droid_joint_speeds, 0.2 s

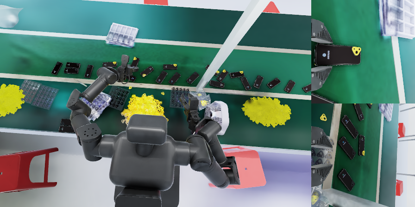R joints 34 -36 -17 -158 -65 52 -35, 378 -228 141, 82 14 -56, 16 -99 -1, 34. L joints -52 41 -56 -84 82 44 31, 636 177 15, 63 -13 -77, -21 -98 0, 49. Camera -15 -39 1178, 30 1 -96, 8 -100 1

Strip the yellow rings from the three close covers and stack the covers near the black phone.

[0.00, 0.00, 0.00, 0.00, 0.00, 0.00, 0.00, 0.69, 0.00, 0.00, 0.00, 0.01, -0.01, -0.02, -0.04, 0.96]
